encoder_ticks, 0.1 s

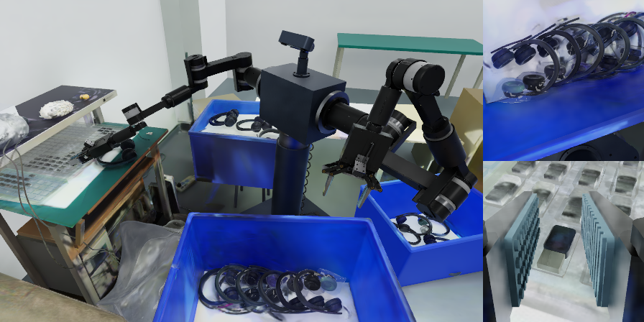R joints -7 83 -23 27 47 75, 866 -459 60, 79 -44 -43, -49 -87 0, 22. L joints -54 -4 -112 77 -125 119, 296 488 241, 29 0 -96, 60 -78 18, 84. Camera 852 823 775, -47 -68 -56, -83 56 0
1967,2989,1784,2353,2578,2898,22,1432,2005,773,2924,626,3400,84

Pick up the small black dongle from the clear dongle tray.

1964,3003,1809,2364,2569,2884,23,1432,2005,773,2924,626,3400,84
